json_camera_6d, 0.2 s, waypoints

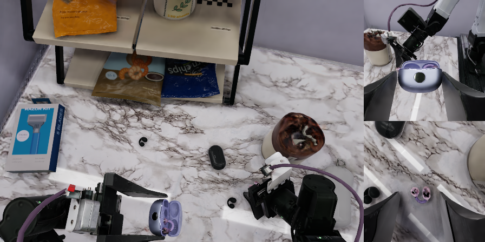R 191 168 753, -44 -39 81, 84 -48 23, 58. L -43 170 523, 99 -3 -17, -5 91 -41, 63. Camera 777, 0 -39 -92
{"right": {"position": [0.191, 0.168, 0.753], "rotation": [-0.305, -0.785, -0.539, 0.844, -0.485, 0.228], "gripper": 0.058}, "left": {"position": [-0.043, 0.170, 0.523], "rotation": [-0.165, -0.407, -0.899, -0.045, 0.913, -0.405], "gripper": 0.063}}

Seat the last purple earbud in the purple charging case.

{"right": {"position": [0.191, 0.168, 0.753], "rotation": [-0.303, -0.786, -0.538, 0.845, -0.483, 0.229], "gripper": 0.053}, "left": {"position": [-0.044, 0.170, 0.523], "rotation": [-0.164, -0.407, -0.899, -0.046, 0.913, -0.405], "gripper": 0.022}}
